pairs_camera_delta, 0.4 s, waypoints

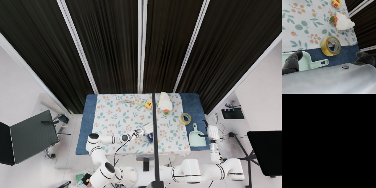R 476 266 1220, -53 -15 83, 22 -98 -3, 106, tips -5 66 143, -9 160 139, -19 85 83, -35 87 75, -51 85 66. L 72 334 1330, 10 59 80, 90 -40 18, 77, tips 3 77 137, 15 142 144, 24 79 93, 38 81 81, 52 81 67. Camera 1362, 1 -54 -84

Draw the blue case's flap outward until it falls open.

L: position x=-4 y=-6 z=+2 rotation rx=-4.3 ry=+5.4 rz=-3.0 grip=+7
